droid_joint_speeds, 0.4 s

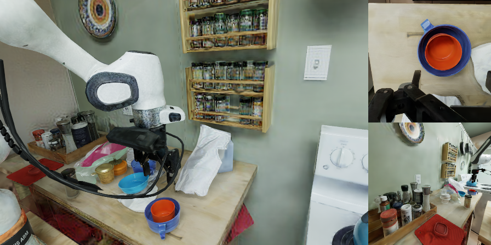R joints -44 -17 7 -154 3 137 -41, 312 -240 162, -1 0 -100, 0 100 0, 81. Camera -82 -608 527, 78 52 -35, 53 -84 -8

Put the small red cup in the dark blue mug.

done
